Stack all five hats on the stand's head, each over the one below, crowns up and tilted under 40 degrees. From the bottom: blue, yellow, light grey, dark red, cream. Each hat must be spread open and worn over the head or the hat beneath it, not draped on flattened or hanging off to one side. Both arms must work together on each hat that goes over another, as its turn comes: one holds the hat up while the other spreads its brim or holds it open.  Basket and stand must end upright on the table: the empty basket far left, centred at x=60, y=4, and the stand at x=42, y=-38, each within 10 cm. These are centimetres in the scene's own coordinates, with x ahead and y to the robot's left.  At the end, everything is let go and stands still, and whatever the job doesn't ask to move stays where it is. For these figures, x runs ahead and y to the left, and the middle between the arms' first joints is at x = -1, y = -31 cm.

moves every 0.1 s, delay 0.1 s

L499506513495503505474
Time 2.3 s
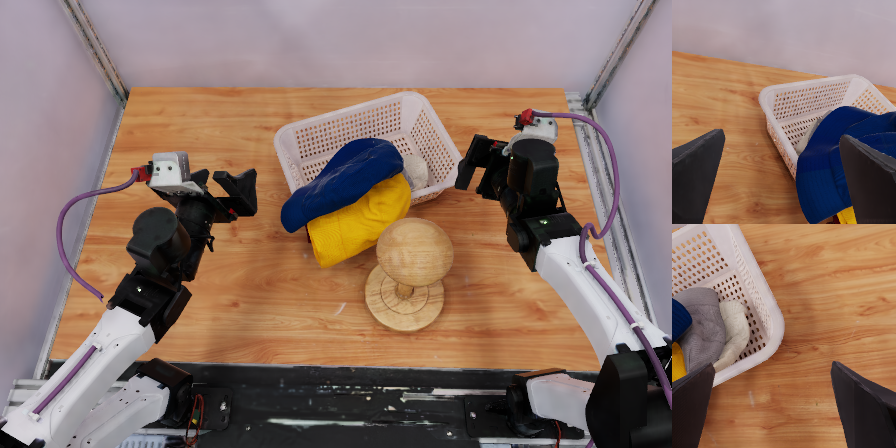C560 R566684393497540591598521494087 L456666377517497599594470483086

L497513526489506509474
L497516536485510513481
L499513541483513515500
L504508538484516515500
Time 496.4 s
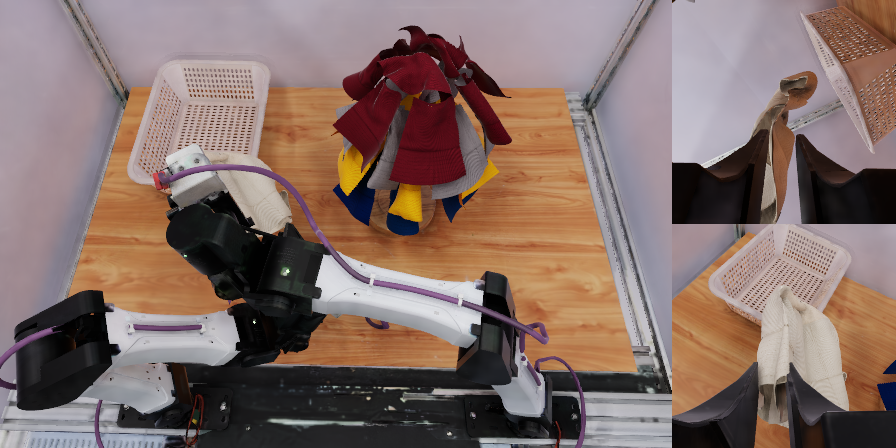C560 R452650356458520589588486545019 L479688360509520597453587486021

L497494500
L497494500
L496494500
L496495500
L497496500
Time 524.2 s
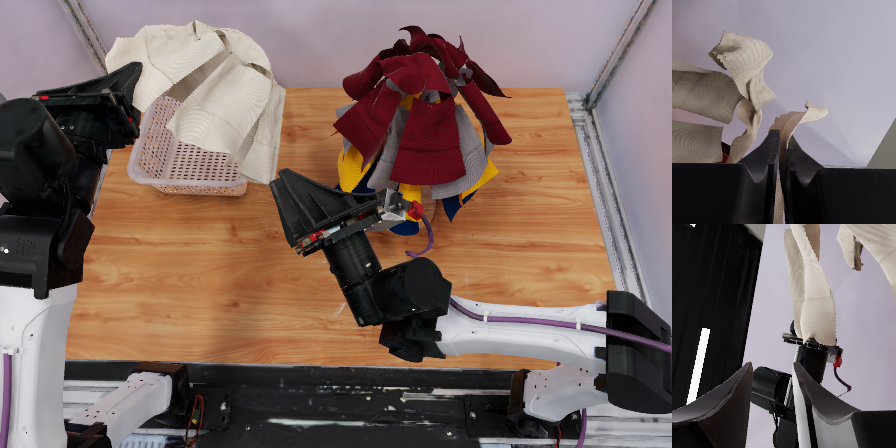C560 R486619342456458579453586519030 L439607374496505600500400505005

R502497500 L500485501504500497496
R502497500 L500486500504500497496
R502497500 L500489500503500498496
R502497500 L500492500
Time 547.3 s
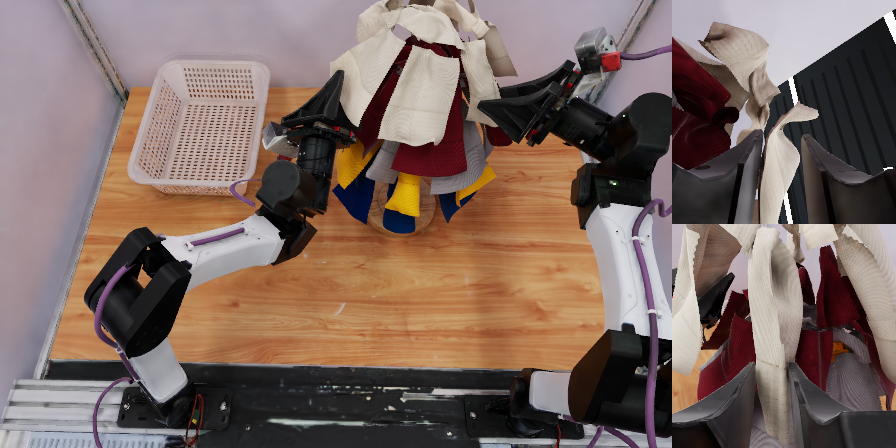C560 R554632385418487555555509583025 L504635395515461591432429481030

R499507498507500493490 L489525493
R499509498507500493490 L488524492
R499510497506499493490 L486523492
R499509497504499495490 L483522491
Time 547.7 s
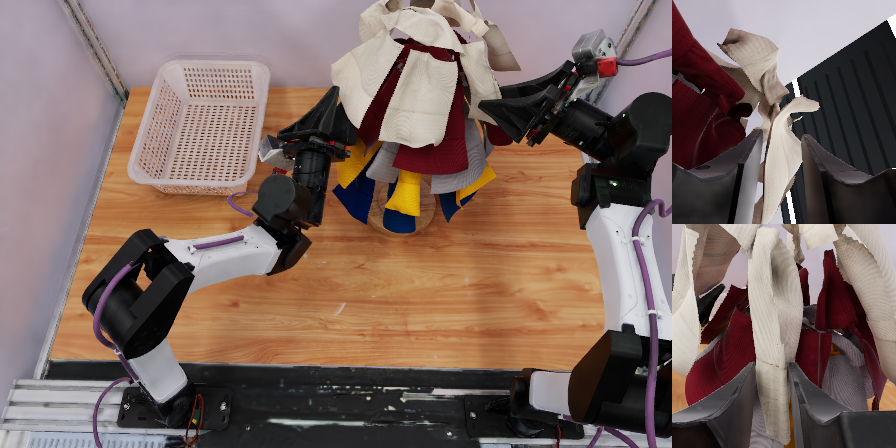C560 R554633386418487556556501583025 L503640394516462591433428482030

R499508496502499497490 L481522490
R498508496 L477523488
R498508495 L476524486
R498508495 L474522485
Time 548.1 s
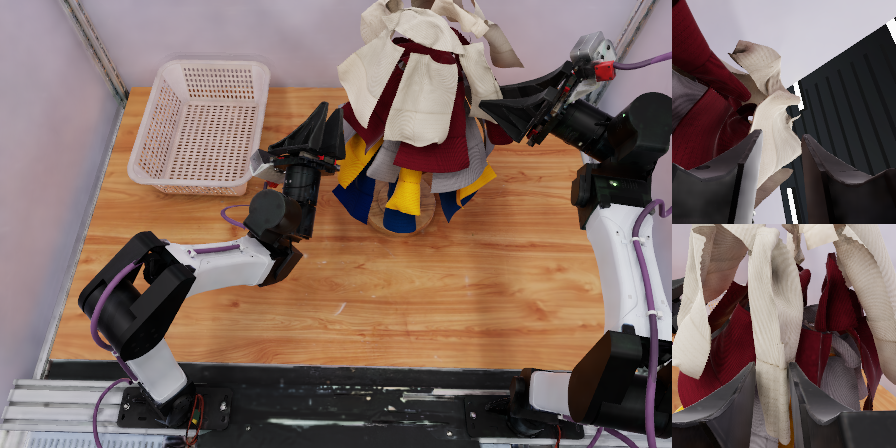C560 R554633386418487556557497582025 L498646391514463592434428481030

R498508496 L476518485501503498500
R498507497 L479514486501503498500
R499505498 L485509488502503498500
R499504499 L488508490501504499500
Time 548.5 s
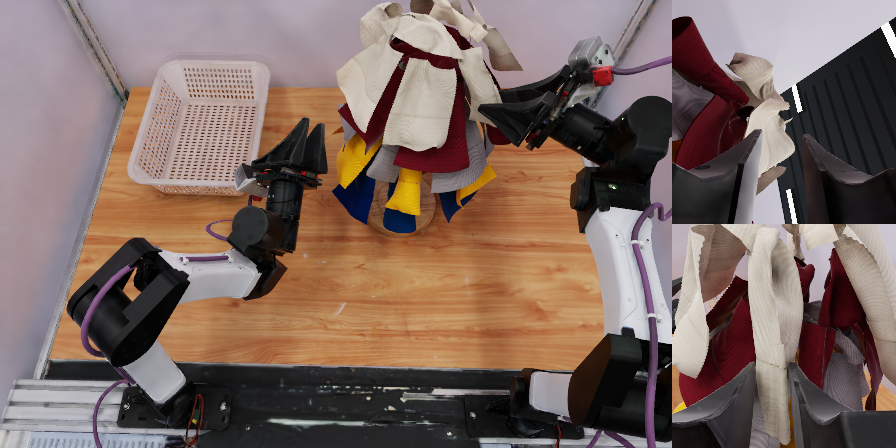C560 R554634385418488555556497583025 L490650387513462592433429479030

R499502499 L490509492501504499500
L490510493500503500500
L490509493500503500500
L492511493499503500500
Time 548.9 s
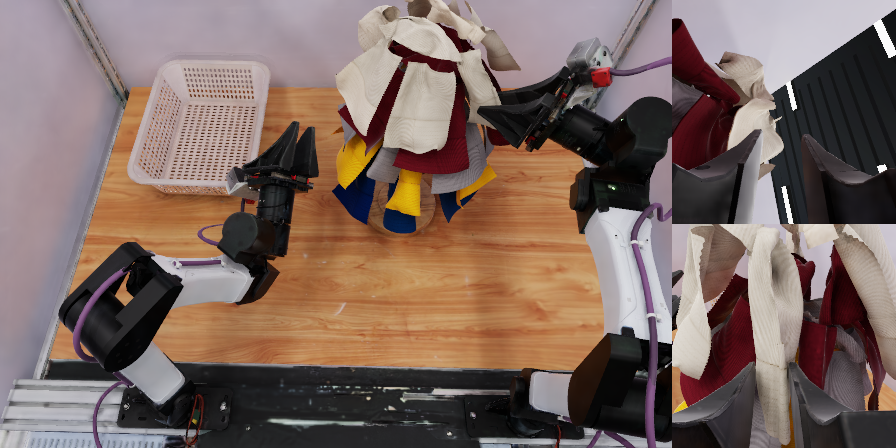C560 R554635385417488555556497583025 L487650386513461591432429479030

L491511493499503500500
L492511494499503500500
L495512496499503501500
L497511497499504501500
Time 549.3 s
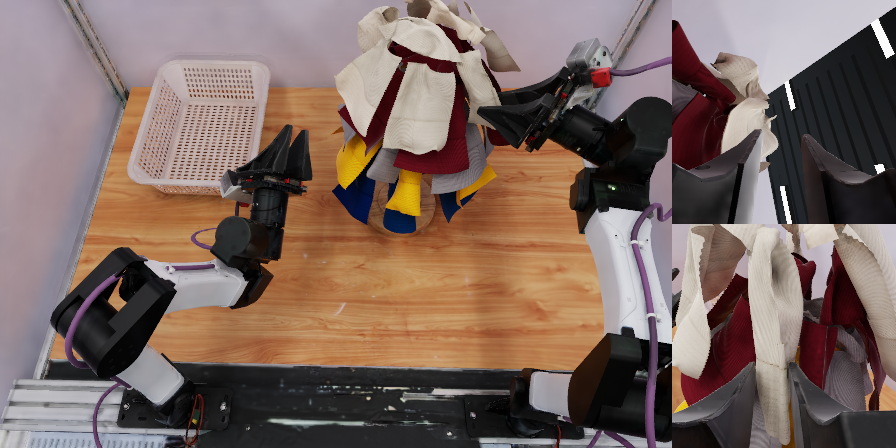C560 R554635385417489555555497583025 L485650385512460591432430479030

L499511498499504501500
L500511498499503501500
L500512498498503501500
L501512498498503501500
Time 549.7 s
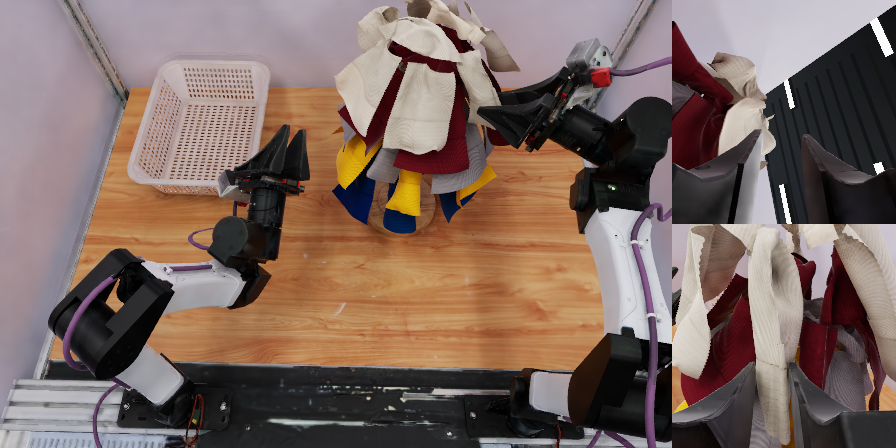C560 R554635385417489555555497583025 L484650384513460591432430479030

L501511499498503501500
L500506499
L500503500
hold
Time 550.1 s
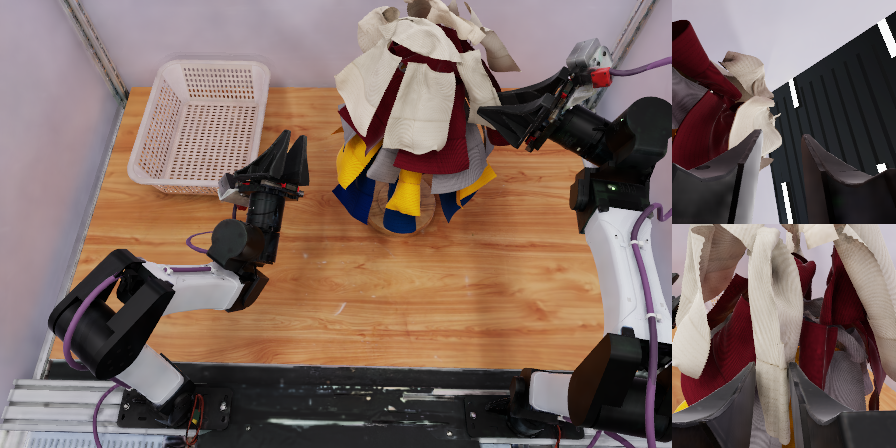C560 R554635385417489555555497583025 L484653384516462591432429482030

hold
hold
R500501500
R500503501
R500503501500500500526
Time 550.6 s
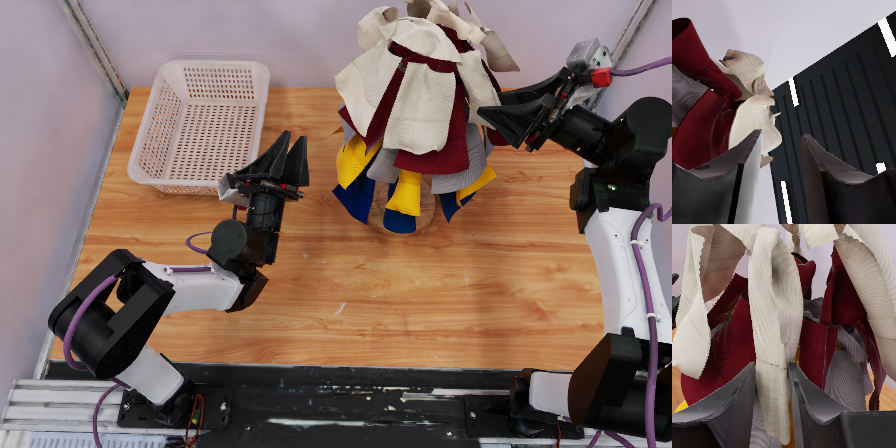C560 R554635385417489555555497583025 L484653384516461591432429482030

R500501500500500500526
R500501500500500500524
hold
hold
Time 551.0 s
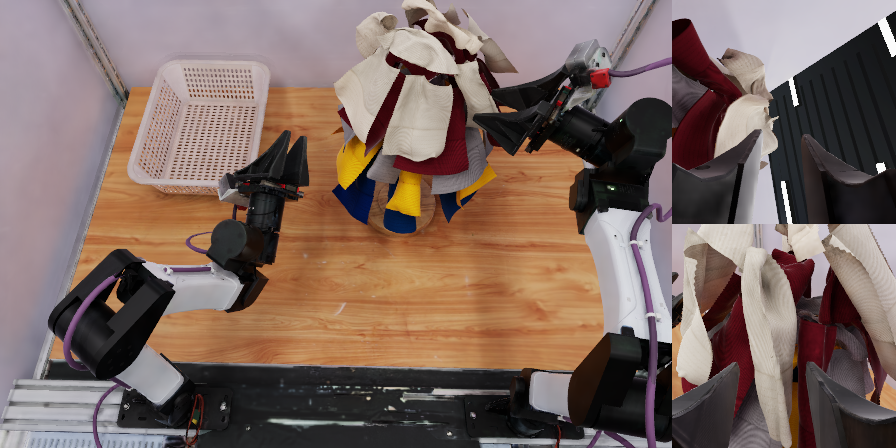C560 R554635385417489555555497583050 L484653384516461591432429482030

hold
hold
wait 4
R510500494 L489497492497497506500
R519500488 L479493484494495513500
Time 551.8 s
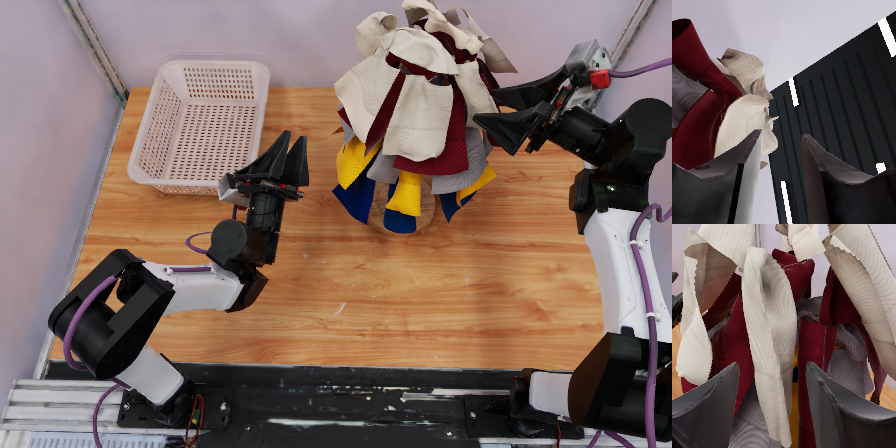C560 R554636385417489555555497583050 L484653384516462591432429482030

R527499481499501499500 L470489477492493519500
R531495476500503499500 L467484474491493522500
R528490471499507498500 L471496478488493526500
R523490469497509498500 L478514484482493530500
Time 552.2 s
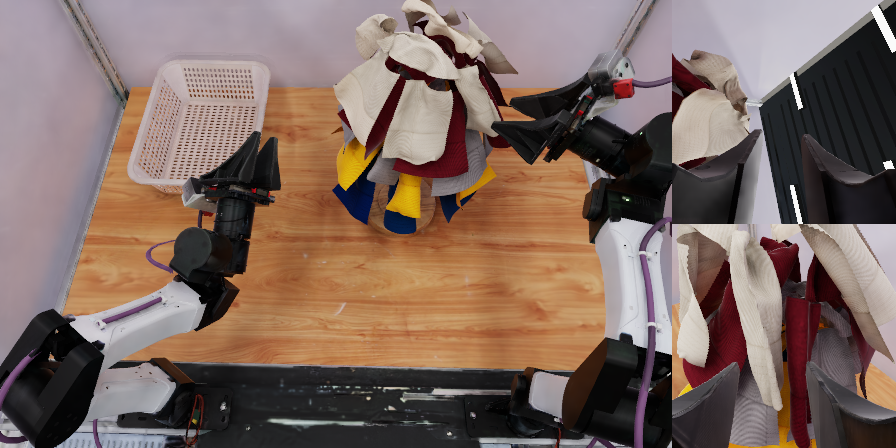C560 R561636381419489558558498581050 L472642374513462592439424477030

R515493477496508498500 L491528494482496527500
R515497481493511498500 L503532503484498522500
R516501486491513499500 L510528508488500516500
R520500487491515499500 L511522508491501511500
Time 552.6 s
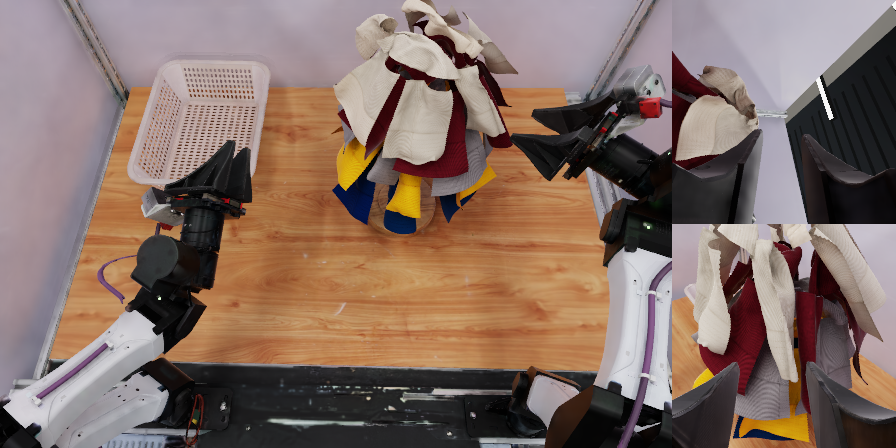C560 R565633372424492564565497576050 L466643370512473596454413482030

R516495491494513498500 L508509503496502507500
R514493492496512498500 L506501501498502504500
R514495495496511498500 L504495499
R515497496496511499500 L502492499
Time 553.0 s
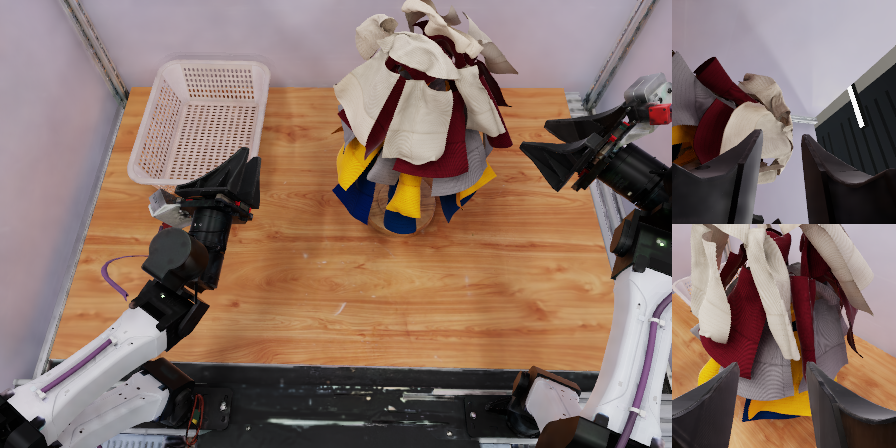C560 R569632368432497573573501569050 L468650372515483597462408490030

R514495495497511498500 L501490498
R512492494498510498500 L500492498
R512491493498509497500 L499495498
R512491494499509497500 L499497499
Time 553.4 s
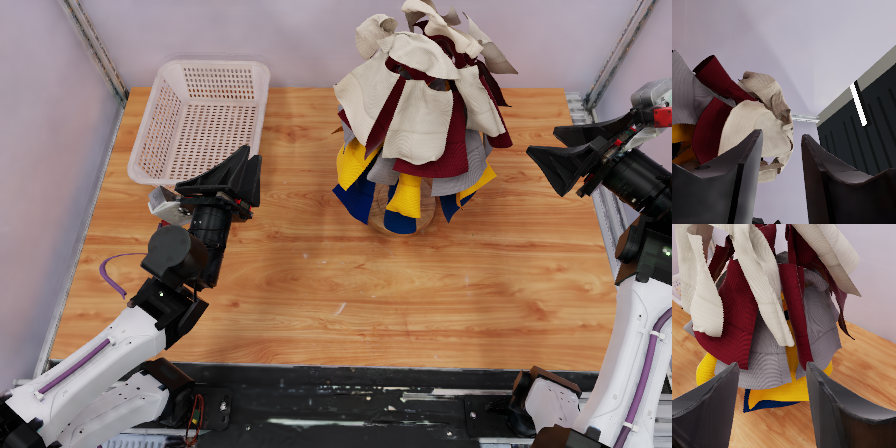C560 R571632366437500577577504563050 L468648372516482597462408489030

R511492495499508498500 L500498499
R508494498499506498500
R507494499500504498500
R506493500501503498500
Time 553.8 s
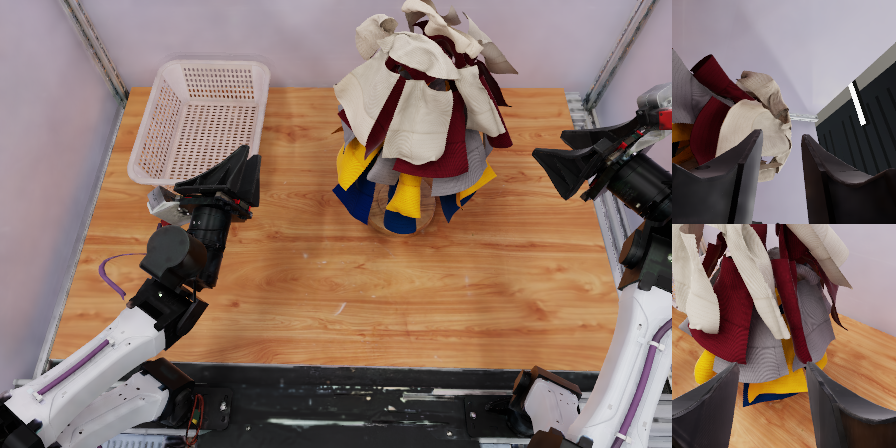C560 R572632365441502581581504559050 L468648372516482597462408489030

R506493501502503498500
R505493501502502498500
R505493501502502498500
R504493501502502498500
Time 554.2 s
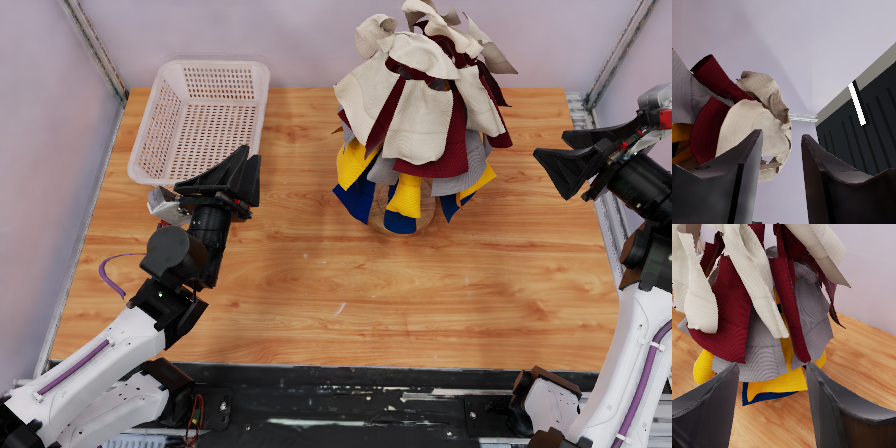C560 R573631364442502581581504558050 L468648372516482597462408489030

R503494501
R502498501
R502501501
hold
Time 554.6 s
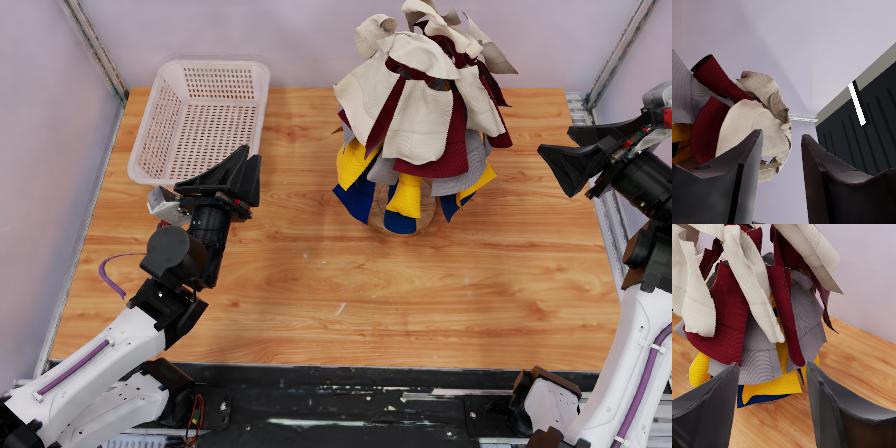C560 R573629364443501582582501557050 L468648372516481597461408489030

hold
hold
hold
hold
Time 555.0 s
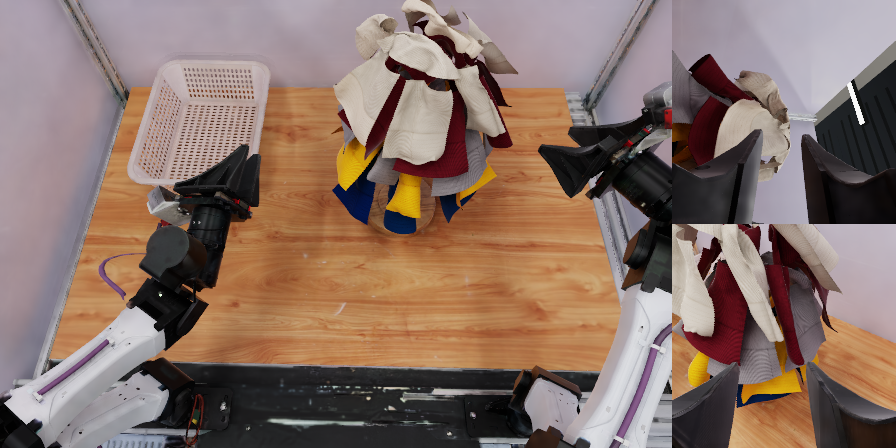C560 R573629364443501582582501557050 L468647372515481597461409488030

hold
hold
hold
hold
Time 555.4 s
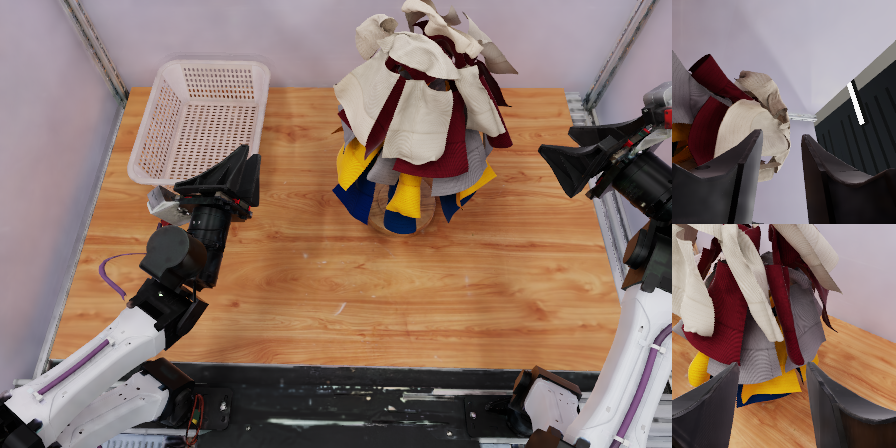C560 R573629364443501582582501557050 L468647372515481597461409488030

hold
hold
hold
hold
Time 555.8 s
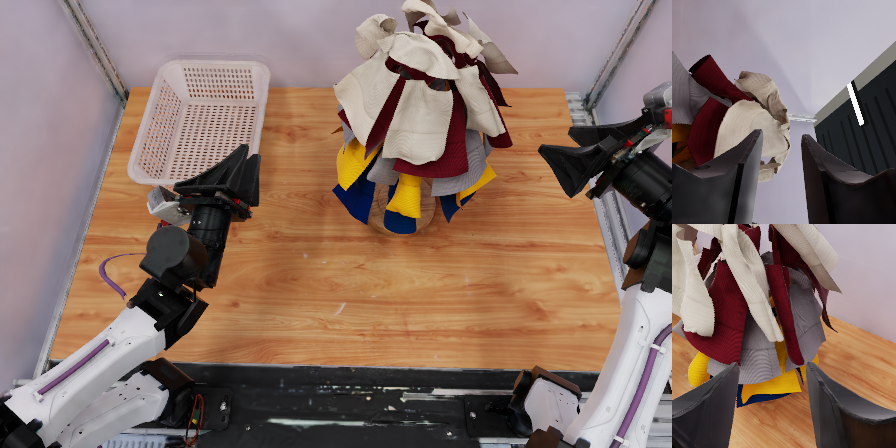C560 R573629364443501582582501557050 L468647372515481597461409488030

hold
hold
hold
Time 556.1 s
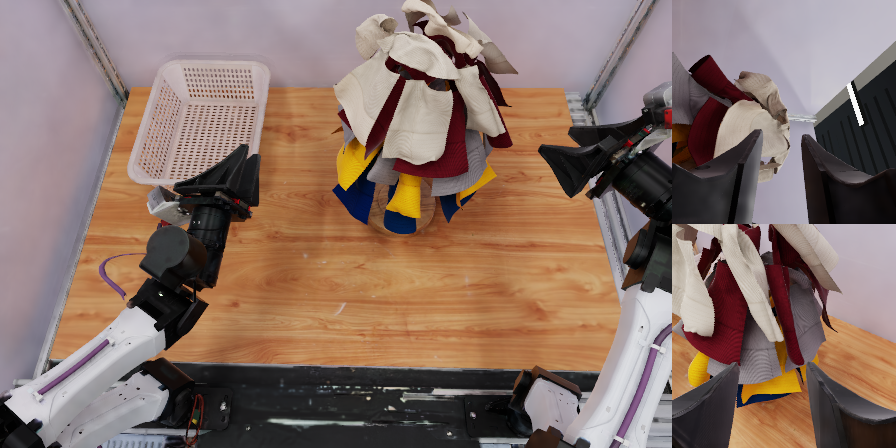C560 R573629364443501582582501557050 L468647372515481597461409488030

hold
hold
hold
hold
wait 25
done
